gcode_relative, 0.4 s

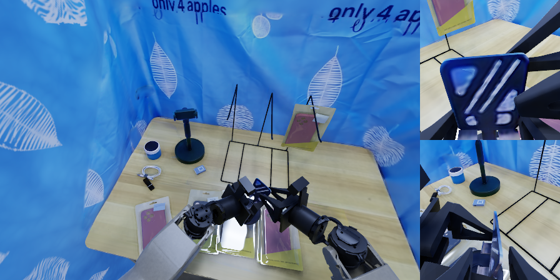R 431 -102 163, 74 59 -33, 58 -80 -12, 35. L 448 -82 118, 48 -83 -30, -87 -50 0, 56. Base. Camera 159 60 708, 66 0 -75, 1 -100 0

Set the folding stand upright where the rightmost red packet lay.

T1 G91 G1 X8.6 Y0.6 Z-1.0 A-0.3 B-0.3 C-1.2 S0.0
T2 G91 G1 X0.0 Y-0.2 Z0.4 A-0.1 B-0.1 C-0.1 S15.4
